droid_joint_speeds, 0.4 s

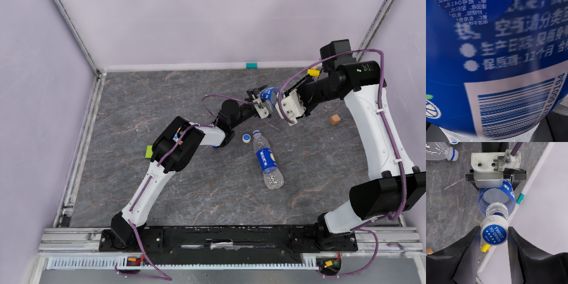R joints 8 88 100 -75 -32 -116, 346 -187 301, 30 58 -76, 63 48 61, 29. L joints -41 146 93 63 18 35, 490 -165 138, 50 -85 18, -63 -50 -60, 59. Camera -167 14 948, 49 3 -87, 0 -100 -3

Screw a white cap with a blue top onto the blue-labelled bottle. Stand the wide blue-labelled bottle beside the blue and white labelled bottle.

[0.01, 0.00, 0.01, 0.00, 0.00, 0.01, 1.00, 0.00, -0.02, -0.01, -0.02, 0.01, 0.01, 0.77]
